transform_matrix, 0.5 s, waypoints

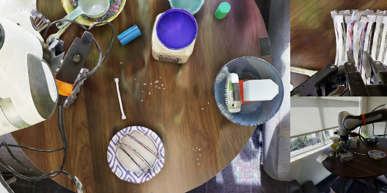R 721 184 78, 1 0 -100, -90 44 -1, 18. Camera 614 -64 852, 5 3 -100, 0 -100 -3
matrix: -0.443 -0.896 0.007 0.721 -0.896 0.443 -0.004 0.184 0.001 -0.008 -1.000 0.078; gripper: 0.018

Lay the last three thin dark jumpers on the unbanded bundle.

matrix: -0.604 -0.797 0.002 0.566 -0.797 0.604 -0.002 0.042 0.000 -0.002 -1.000 0.091; gripper: 0.067
